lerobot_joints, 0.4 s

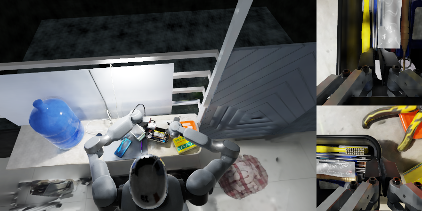R joints -7 42 -44 104 139 -13 70, 481 -151 52, 27 9 -96, -33 -93 -18, 4. L joints -3 -68 51 -68 -9 16 64, 521 -26 28, -8 -42 -90, -95 32 -7, 9. Camera -99 -33 1412, 54 -3 -84, -8 -100 -1
{"right_j1.pos": -6.8, "right_j2.pos": 42.1, "right_j3.pos": -43.7, "right_j4.pos": 104.2, "right_j5.pos": 138.8, "right_j6.pos": -12.6, "right_j7.pos": 70.4, "right_grip.pos": 4, "left_j1.pos": -3.3, "left_j2.pos": -68.3, "left_j3.pos": 51.3, "left_j4.pos": -68.1, "left_j5.pos": -9.3, "left_j6.pos": 16.0, "left_j7.pos": 64.5, "left_grip.pos": 9}

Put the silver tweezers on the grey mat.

{"right_j1.pos": -6.8, "right_j2.pos": 42.1, "right_j3.pos": -43.7, "right_j4.pos": 104.2, "right_j5.pos": 138.8, "right_j6.pos": -12.6, "right_j7.pos": 70.4, "right_grip.pos": 0, "left_j1.pos": -3.4, "left_j2.pos": -68.5, "left_j3.pos": 51.3, "left_j4.pos": -67.6, "left_j5.pos": -9.2, "left_j6.pos": 15.3, "left_j7.pos": 64.6, "left_grip.pos": 0}
